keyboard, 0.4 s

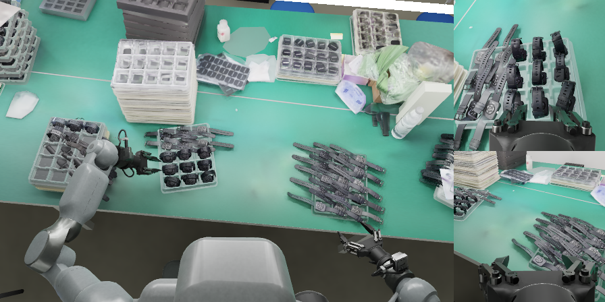R 432 1191 283, -31 59 75, 93 0 38, 89. L -255 1318 562, 55 81 22, 14 18 -97, 38. Camera 1414, 1 90 43, 100 -1 0

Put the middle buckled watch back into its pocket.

L> f1
